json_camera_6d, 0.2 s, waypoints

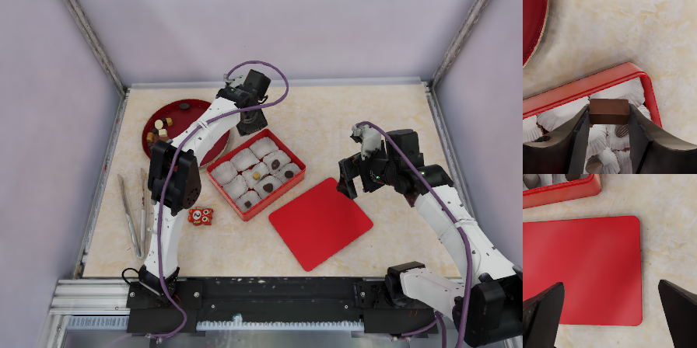R 241 13 891, -44 -12 89, 84 -41 36, 88. L -27 -142 1046, -1 -4 100, 93 -38 -1, 35. Camera 959, -3 -49 -87
{"right": {"position": [0.241, 0.013, 0.891], "rotation": [-0.321, -0.906, -0.275, 0.840, -0.406, 0.360], "gripper": 0.088}, "left": {"position": [-0.027, -0.142, 1.046], "rotation": [-0.377, -0.925, -0.043, 0.926, -0.377, -0.011], "gripper": 0.035}}

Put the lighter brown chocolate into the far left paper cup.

{"right": {"position": [0.241, 0.014, 0.890], "rotation": [-0.321, -0.906, -0.275, 0.839, -0.407, 0.361], "gripper": 0.089}, "left": {"position": [-0.013, -0.144, 1.038], "rotation": [-0.478, -0.871, -0.113, 0.875, -0.483, 0.027], "gripper": 0.028}}
